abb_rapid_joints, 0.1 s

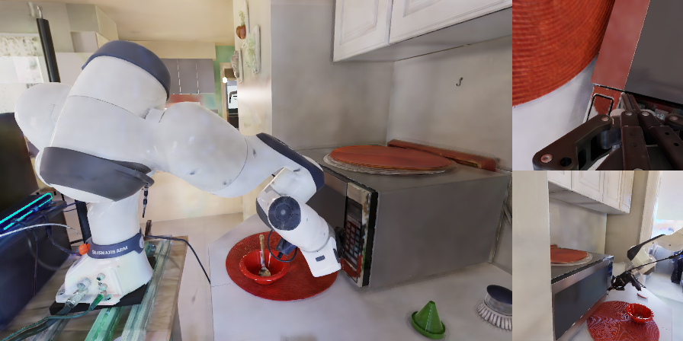R joints 103 -62 -114 -133 37 192 -20, 609 -50 88, 62 44 -65, 55 35 76, 0. Camera 276 -637 526, 15 95 -27, 99 -16 -2
MoveAbsJ [103.2,-62.5,-114.1,-132.9,37.3,192.0,-19.9], vmax, fine, tool0;
g_MoveTo 0.0;

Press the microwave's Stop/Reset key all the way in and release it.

MoveAbsJ [101.8,-63.0,-113.9,-133.6,35.8,191.5,-21.5], vmax, fine, tool0;
g_MoveTo 0.3;
